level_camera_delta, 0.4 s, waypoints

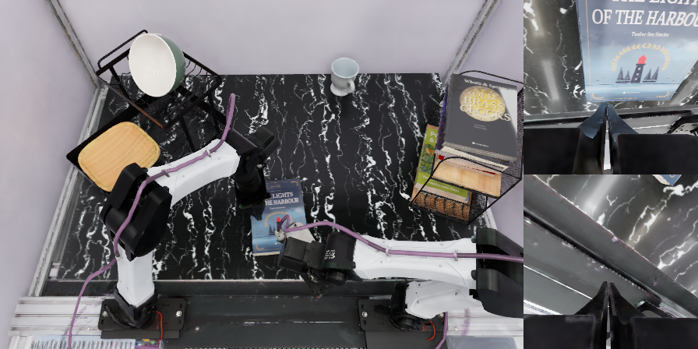R 119 910 232, -12 97 22, 78 -4 62, 0. L -20 889 403, 16 99 -2, 98 -16 14, 0. Camera 975, -1 86 50, 100 1 0

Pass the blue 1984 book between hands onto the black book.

R500500500500500500500 L519508592507511508500
